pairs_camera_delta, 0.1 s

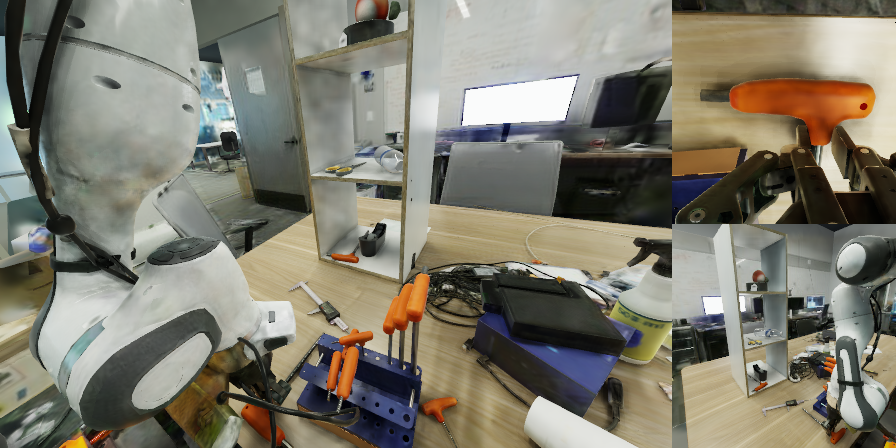R -122 321 434, 13 86 49, -85 -16 51, 19. Camera 479, -8 -90 -42

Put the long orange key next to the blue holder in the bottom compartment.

position x=-1 y=-9 z=-5 rotation rx=-0.5 ry=+0.0 rz=+0.0 grip=-19
